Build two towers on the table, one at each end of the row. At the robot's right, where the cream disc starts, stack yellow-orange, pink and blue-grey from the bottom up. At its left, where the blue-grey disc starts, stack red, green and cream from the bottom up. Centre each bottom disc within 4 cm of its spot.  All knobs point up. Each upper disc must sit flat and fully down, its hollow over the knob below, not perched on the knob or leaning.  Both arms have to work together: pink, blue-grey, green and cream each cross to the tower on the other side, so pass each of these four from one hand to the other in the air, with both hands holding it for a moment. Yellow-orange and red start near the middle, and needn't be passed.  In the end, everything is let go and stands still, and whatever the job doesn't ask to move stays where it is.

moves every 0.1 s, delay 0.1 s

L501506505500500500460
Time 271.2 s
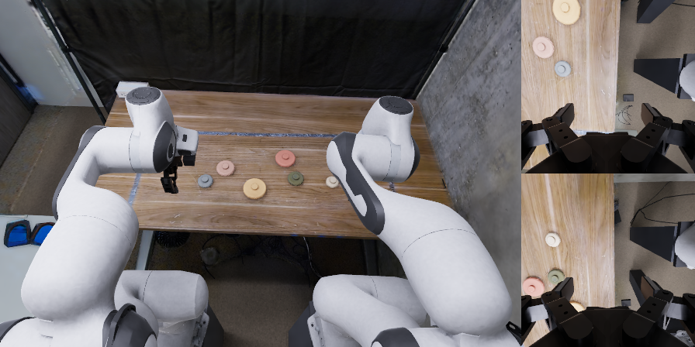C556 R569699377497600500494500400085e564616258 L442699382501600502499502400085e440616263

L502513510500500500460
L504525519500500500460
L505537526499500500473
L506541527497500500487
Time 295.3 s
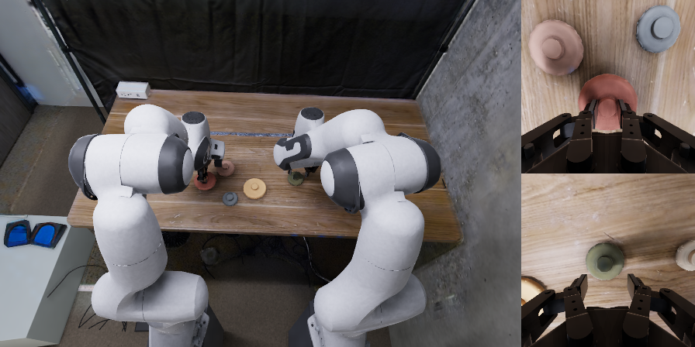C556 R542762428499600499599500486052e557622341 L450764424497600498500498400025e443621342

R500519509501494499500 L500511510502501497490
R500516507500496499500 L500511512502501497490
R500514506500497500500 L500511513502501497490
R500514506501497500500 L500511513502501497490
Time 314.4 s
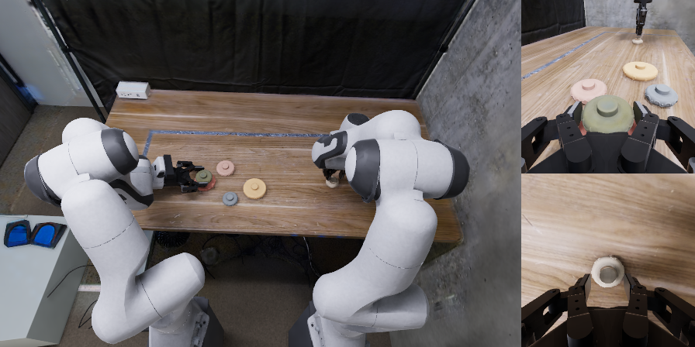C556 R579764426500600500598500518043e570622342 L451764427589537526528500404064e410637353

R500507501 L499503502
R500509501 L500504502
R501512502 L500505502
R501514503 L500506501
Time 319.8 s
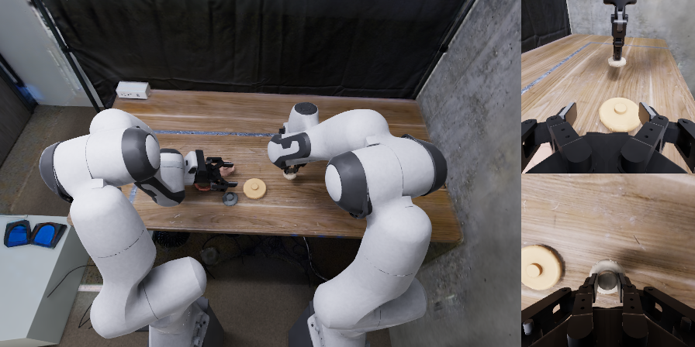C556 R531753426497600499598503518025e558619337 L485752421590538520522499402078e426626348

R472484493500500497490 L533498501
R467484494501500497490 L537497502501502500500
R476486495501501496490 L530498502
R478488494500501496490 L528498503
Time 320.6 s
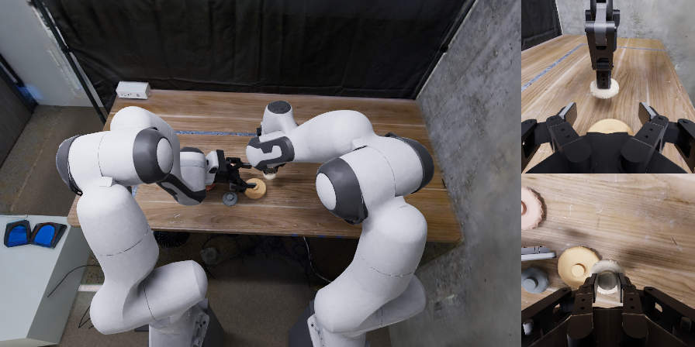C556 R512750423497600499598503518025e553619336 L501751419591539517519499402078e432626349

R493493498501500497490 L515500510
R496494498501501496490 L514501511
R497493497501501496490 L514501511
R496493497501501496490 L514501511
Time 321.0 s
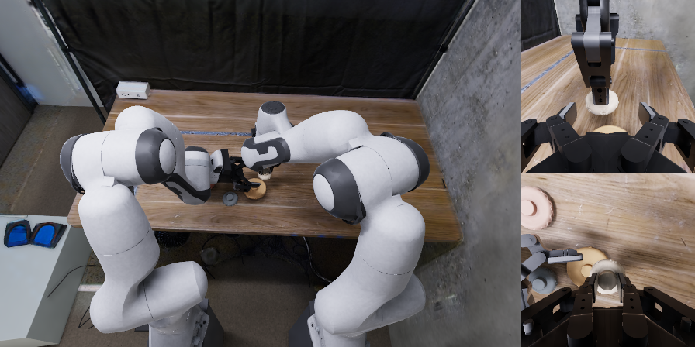C556 R509750423497600499598503518025e552620336 L504751420590539517519500402078e433626349

R495493497500500497490 L514502511
R495493498500500497490 L514502511
R497493498500500497490 L513503511
R500493498501501497490 L511503511
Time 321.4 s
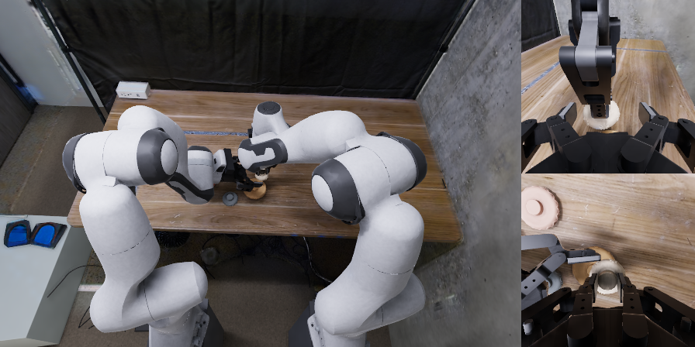C556 R506750423497600499598503519025e551620336 L506751420590539517519500402078e434626349

R503493498501501496490 L509503511
R504493498501501496490 L507503511
R505493499501500496490 L507504510
R505493499501500497490 L506504509
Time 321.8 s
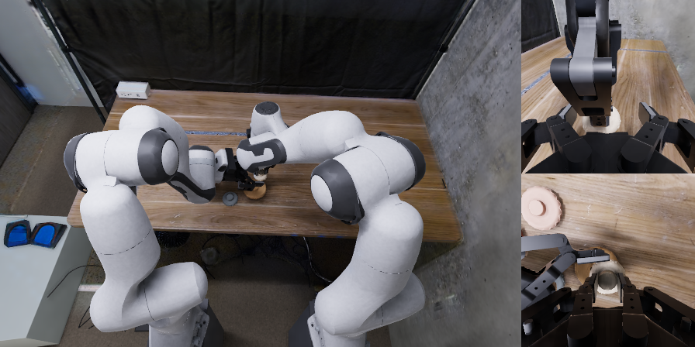C556 R505750423498600499598502518025e551620337 L507750421590539517519501402078e434626350

R505493499 L504505507
R504493498 L502503504
R503494498 L499501502
R503494497 L498499500
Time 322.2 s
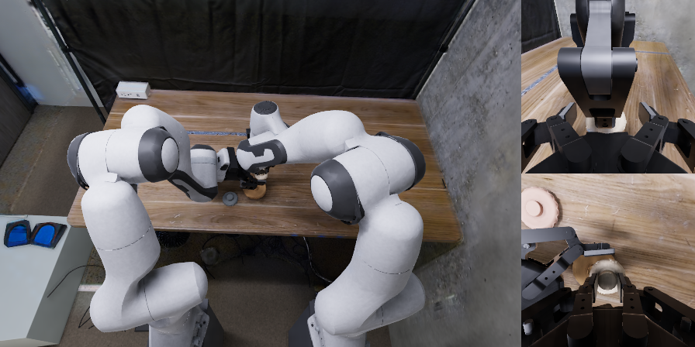C556 R506749423500600500598500518025e551620336 L509752423591538517519499402078e434628352

R502496497 L498498499
R502498497 L498498498
R501500497 L499498498
R501502497 L499498497
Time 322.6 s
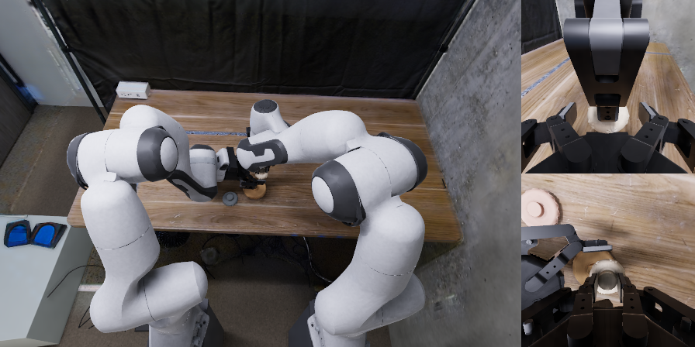C556 R506748423500600500598500518025e551620335 L508752423591537518519500402078e433629353

R501502498 L500498497
L499498497
L499498497
L499498497
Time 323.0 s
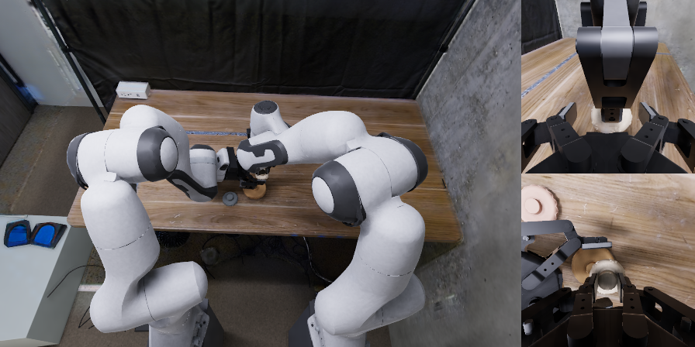C556 R506748422500600500598500518025e551619335 L508752423591537518519500402078e433628352

L499498497
L499498497
L499498497
L499498498
L499498498
L499498499
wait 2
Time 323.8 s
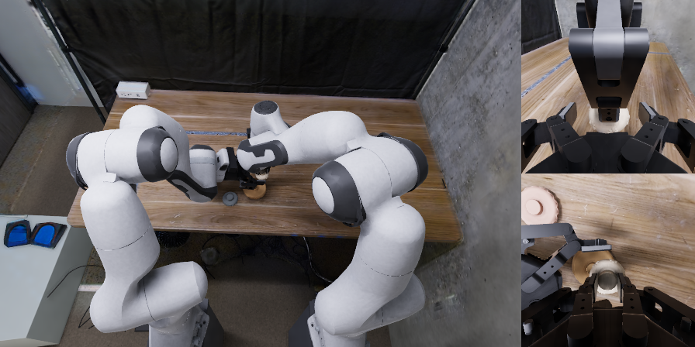C556 R506748422500600500598500518025e551619335 L508751423591538518519500402078e433628352

hold
hold
hold
L500501500499501500460
L500501500499501500460
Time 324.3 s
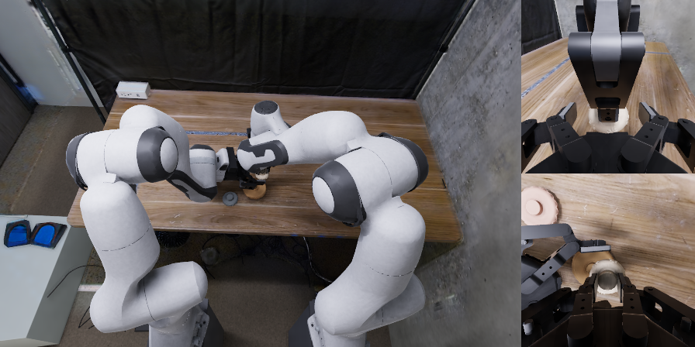C556 R507748422500600500598500518025e551619335 L508751423591538518519500402078e433628352

L500501500499501500460
L500501500499501500460
L500501501499501500460
L500501501499501500460
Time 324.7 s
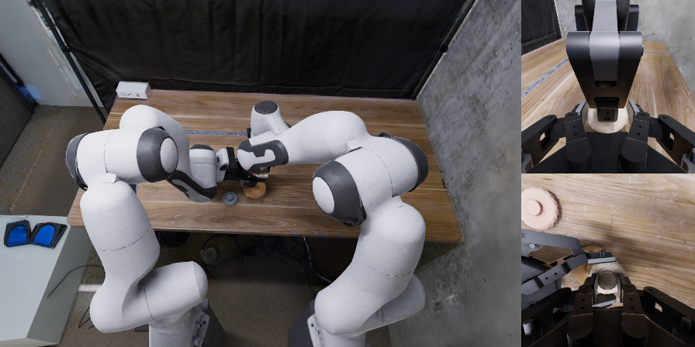C556 R507748422500600500598500518025e551619335 L508751423591538518519500402049e433628352

L500501501499501500460
hold
hold
hold
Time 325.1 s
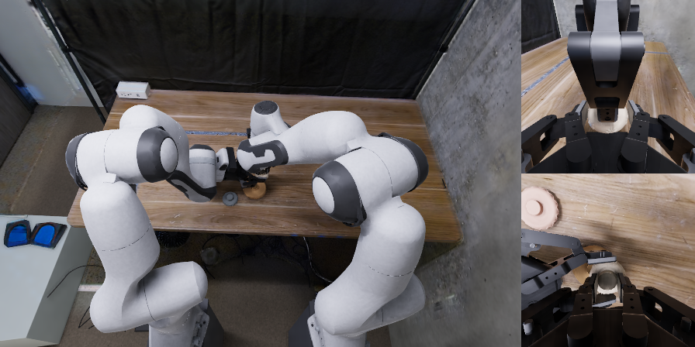C556 R506748422500600500598500518025e551619335 L508751422591538517518500402049e433628352

hold
hold
hold
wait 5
R500500500499500500518 L501500501
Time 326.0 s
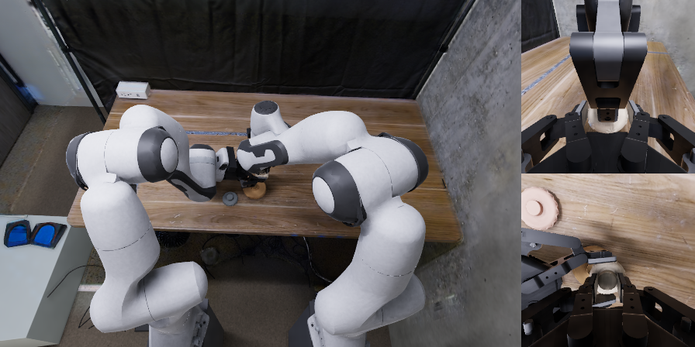C556 R506748422500600500598500518025e551619335 L508751423591538516518499402049e434628352

R500500500499500500518 L500500500
R500498499499500500518
R500496499499500499513
R499488499 L501502498
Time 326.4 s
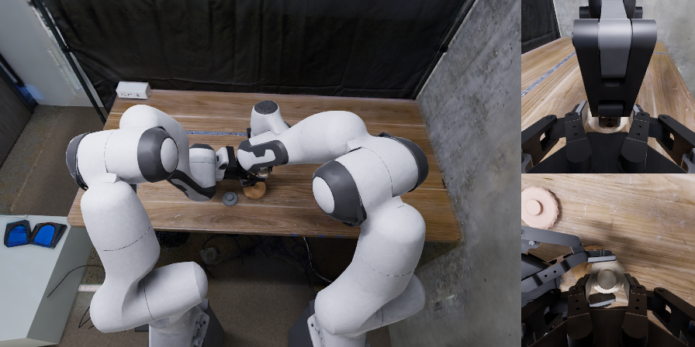C556 R507748422500600500598500519043e552619335 L508751423591538517518500402049e434628352

R499480500 L501504497
R498477500 L501507497
R497477499 L501508498
R496485498 L492507499
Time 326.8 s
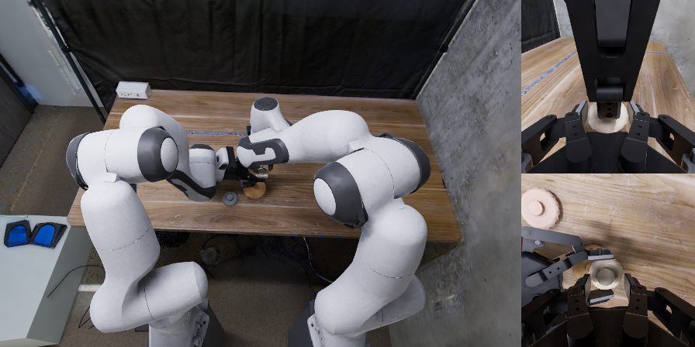C556 R507744423501600500598499519044e552618334 L508752423591538516518499402049e433628352

R495492496 L484504501501499500490
R493500495500500501500 L470501503
R492504494499499501500 L460499504502498500490
R491506494 L457497504502497500490
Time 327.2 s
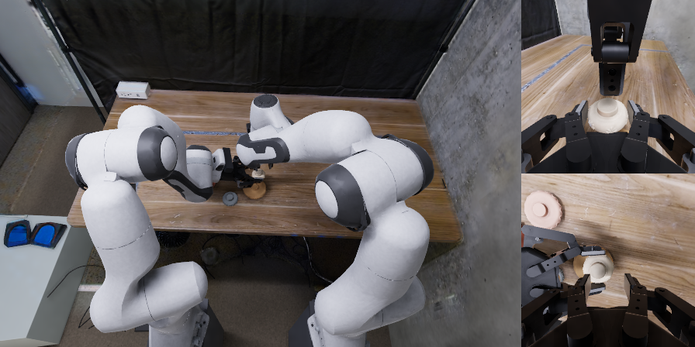C556 R507742422501600500598499520044e552618332 L502754423591538517519499402049e431629353

R490510494500498501500 L454495503502497499490
R489514495500497501500 L453493501501497500490
R488518496500496501500 L452492500
R489516497500497501500 L463492498
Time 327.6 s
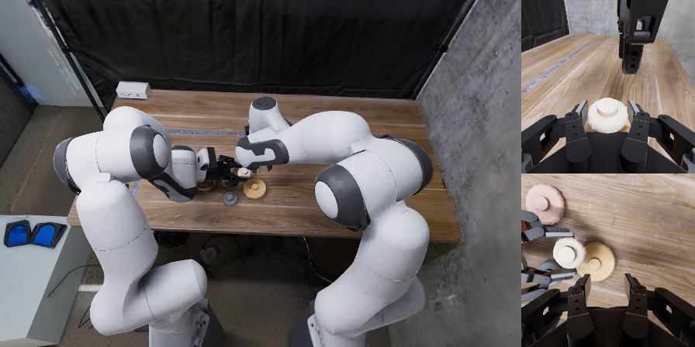C556 R506744421501600499597499524044e552618333 L487755425591538520522499402049e427629352

R488519498500496501500 L463490499501498500490
R488521498501495501500 L461489500
R487523498501494500500 L456488501501497500490
R488520498501496500500 L463488501
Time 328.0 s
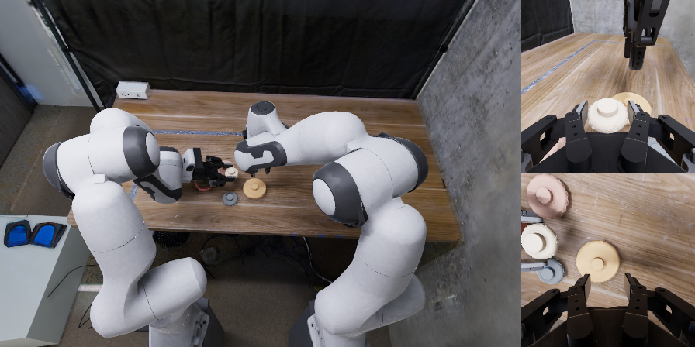C556 R504749420500600499596500529044e551619335 L476755426590537521523499403049e423629351

R488520498501495500500 L462489501
R489520499502495500500 L461491501500498501490
R490521499502495500500 L460492502500498501490
R491518499501496500500 L468492502
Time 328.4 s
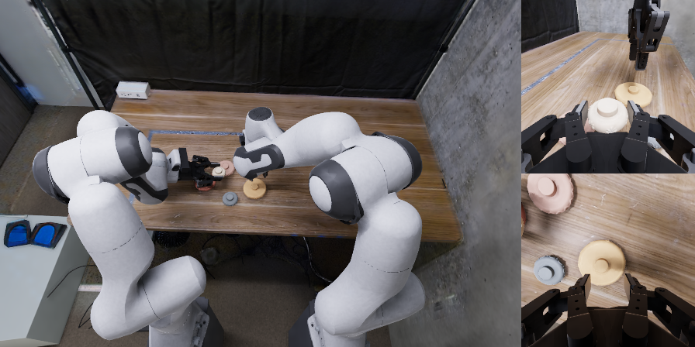C556 R502754419500600499594500533044e550621338 L463755426590538523525499403049e419629350

R491517499501496500500 L472495502501498500490
R492516500501496500500 L477499502
R492515501502496500500 L480501502501498499490
R492514501502497500500 L483503502
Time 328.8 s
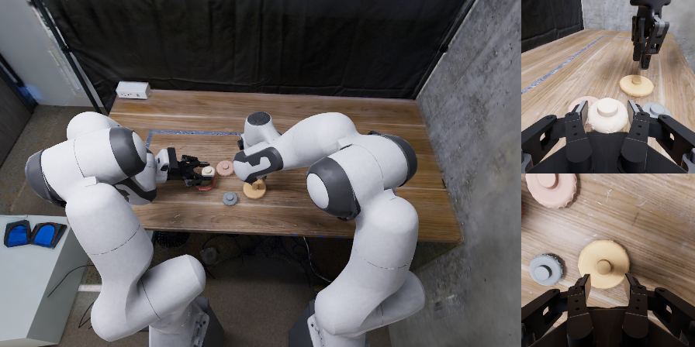C556 R501758418500600498593501537044e549623340 L455755427589539525527500404049e417630349

R493511501 L487503502
R493510501 L492505502
R494510501 L495506502
R494510501501499499500 L497507502
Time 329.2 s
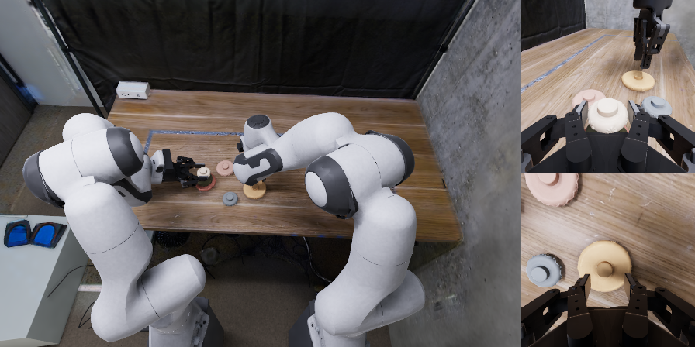C556 R501760418500600499592501539044e549624341 L452757427589538526528499404049e415631350

R494511501 L498507502
R494511502 L497507502
R494510503 L497507502
R494509503 L497504502
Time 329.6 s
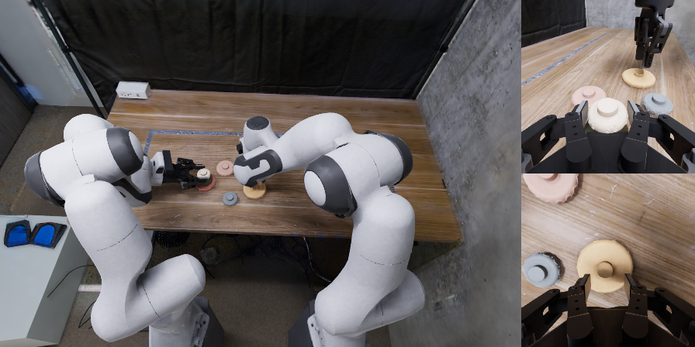C556 R501762417500600498592500540044e549624342 L451759427589538525528497404049e414633351

R494507504 L498502502503500500490
R494505504 L498500502503500500490
R494504504 L498499501503500500490
R494504504 L498498501503500500490
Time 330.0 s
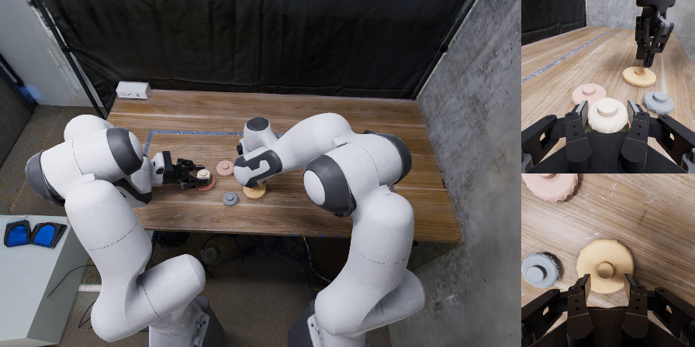C556 R501763417500600498592500540044e548625342 L451760427589538525529497404049e413634352

R494504504 L498498501503500500490
R495504504 L499498501503500500490
R497504503
R499503503 L501498501
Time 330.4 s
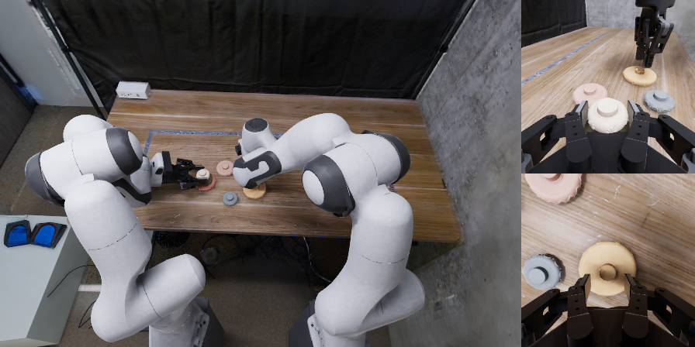C556 R500763418500600499591500540044e548625343 L450760427589538526528499404049e413634352

R500501502 L502498501
L502499500
hold
hold
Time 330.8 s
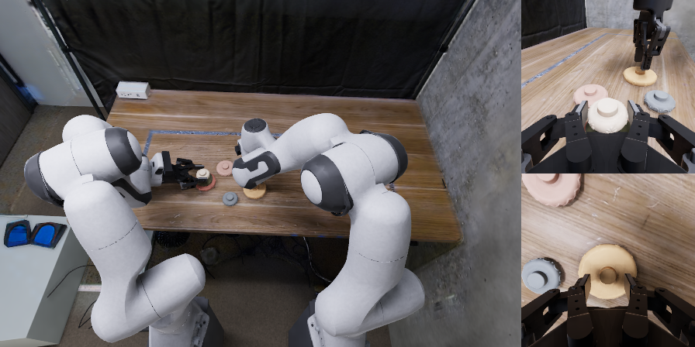C556 R499764418501600500592500539044e547626343 L451760427589537526528500404049e413634352

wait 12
R501500499 L501500501
R501501499
R501503499 L501501502
R501505498 L500502502
R500509498 L500504502
R500512498 L500505502
R500514499 L500505502
R499516501 L500505502
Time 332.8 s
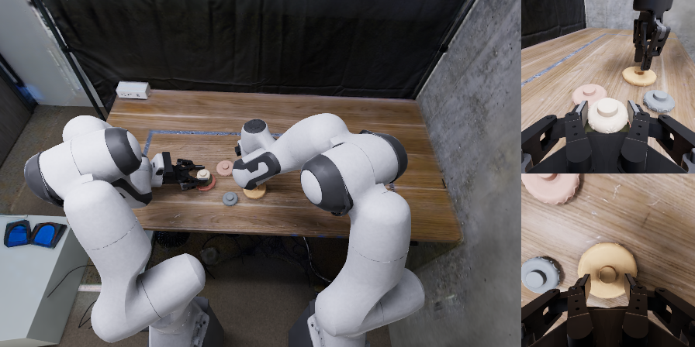C556 R500765417501600499592499540044e547626344 L451761427589537526528499404049e413634352

R499515502 L499504503
R499515502 L499506504
R499514503 L499508504
R498513503 L499510504
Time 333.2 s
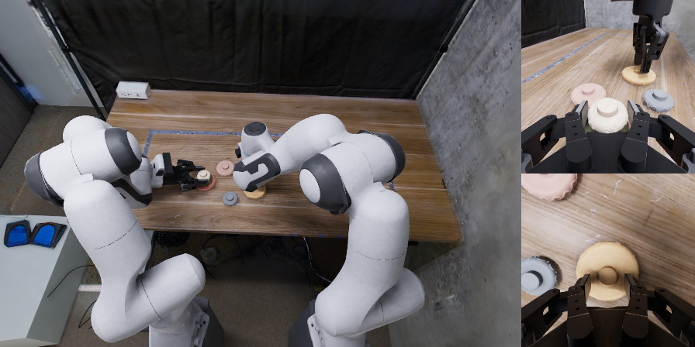C556 R500767417501600499592499540044e547627345 L451761426589537526528499404049e412634352

R498511503 L499510504
R498509503 L499510504
R498507504 L499509504
R498507504 L499509503
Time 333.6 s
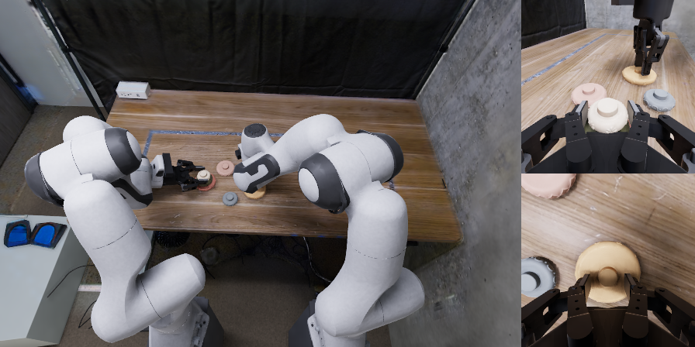C556 R500769417501600499592499540044e546628346 L451761426589537526528500404049e412635352

R499506503 L499509503
R499505503 L499509503
R499502503 L499509503
R499502503 L499507503
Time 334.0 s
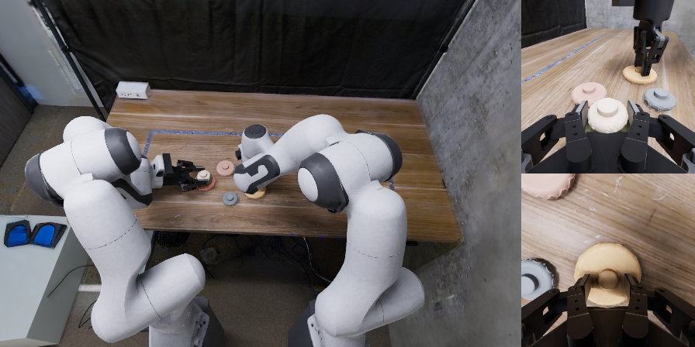C556 R500770417501600500592499540044e546628346 L451763427589537526529499404049e412635353

R499502503 L499503503
R499502503 L499502503
R499502503 L499502503
R499501503500500501460 L500500501500500502522
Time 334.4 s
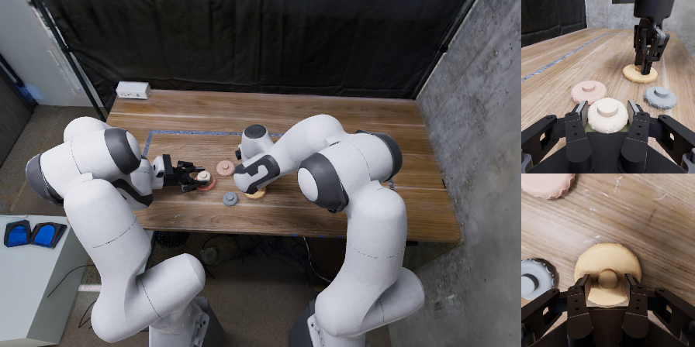C556 R500770417501600500592499540044e546628346 L451763427589536526529499404049e411636353

R499500503500500501460 L500497500500500502522
R499500503500500501460 L500497500500500502527
R500502501500500500471 L500497500500500502523
R500503500499500500475 L500497499500500501511
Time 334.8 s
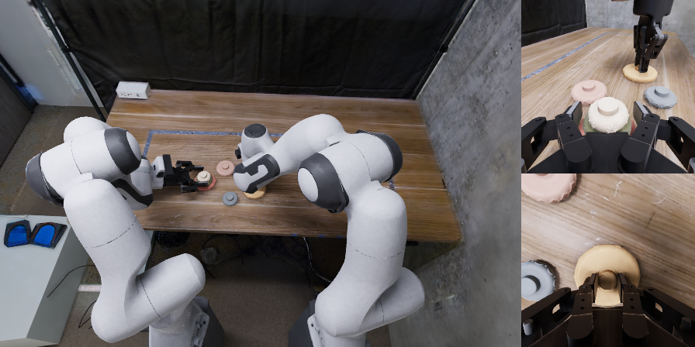C556 R499769418501600500592499540026e546628346 L451763427589537526529499404076e412636353

R500503500499500500475 L500496499
R500503500499500500475 L500496499
R500503500 L500496499
R500503500 L500496499
R500503500 L500496499
R500503500 L500496499
R500503500 L500496499
R500494500 L498489499
R501486500 L496482497
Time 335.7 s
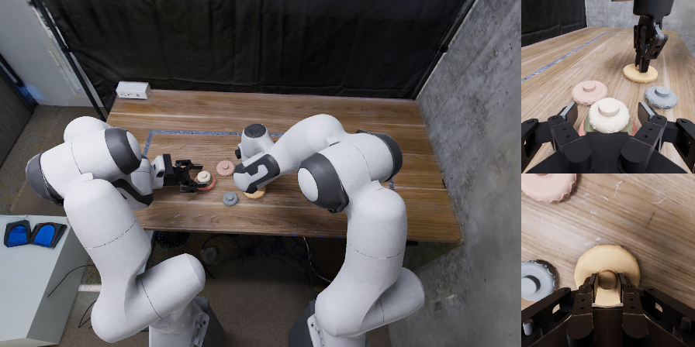C556 R499769418501600500592499540026e546628346 L451763427589537526528500404076e412635353

R510478500499498500490 L498477499498499504500
R519469501499495500490 L502473501495498507500
R534467501499490500490 L507478503492496512500
R544467500499486501490 L512483505490495515500
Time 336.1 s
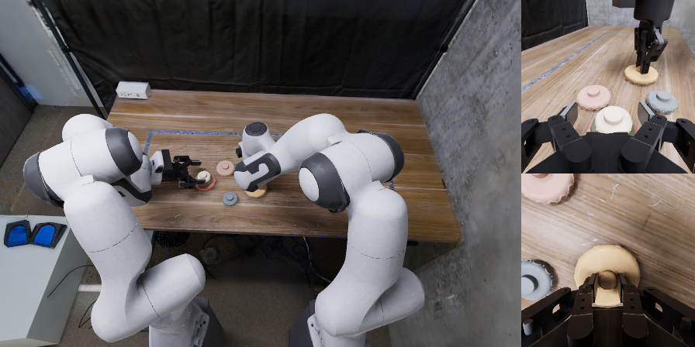C556 R503766420501600501590499543026e548627345 L450757429586543527530501405076e416630349

R547470496499486501490 L515489504490495515500
R548476492499485501490 L516493504490494514500
R547480489498484501490 L514497504490493514500
R544483489498484501490 L512499504490493514500
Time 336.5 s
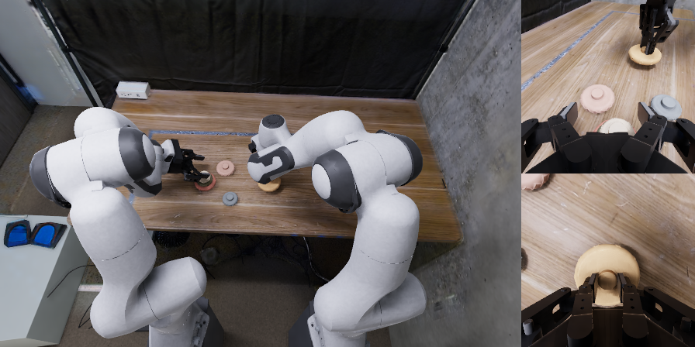C556 R517762423502600501583498556026e554624343 L454754432576559527534498406076e425624345

R544484490498483502490 L512500505490493514474
R545485491499483502490 L512500505490494514474
R543486491499484502490 L512501504490495514475
R543486492500484502490 L511502504489495515489
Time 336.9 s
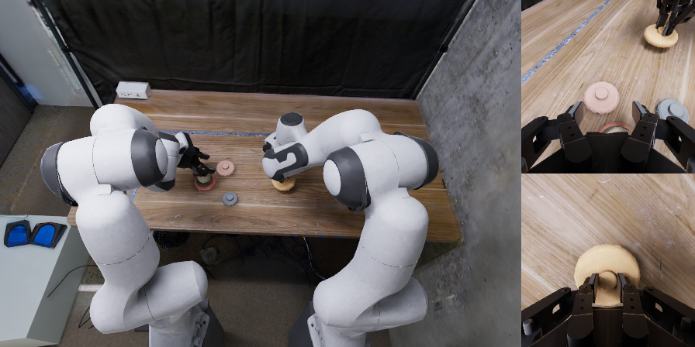C556 R532762424502600500572499569026e560622342 L459754435564572527541497409050e432621343

R543486493500484502490 L511503504489495516500
R541486493500484502490 L510503505490495515500
R542486493500484502490 L511504507490495515500
R542486494500483503490 L510505509490495516500
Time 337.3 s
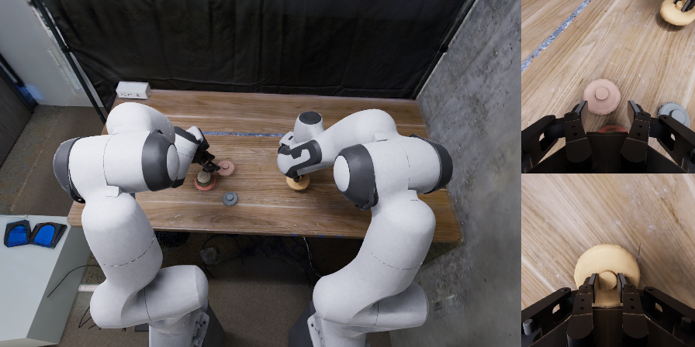C556 R546762425502600499560499580026e565622341 L463755436550584522546495412051e438620342

R540487494500484503490 L508506510491495515500
R541488494501484503490 L507508512491494515500
R541489494501484502490 L506510512491494516500
R539490494501484502490 L505513512491494516500
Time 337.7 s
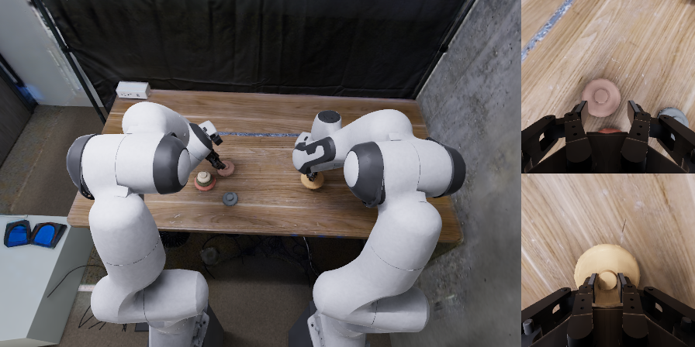C556 R561762426502600499546500589026e570621340 L466755438535592516551496414051e443621342

R539494495500484502490 L506518513490494517500
R537497496500484502490 L505523513490493518500
R532499497501486502490 L503526513490494516500
R525506498501487502490 L501529511489494516500
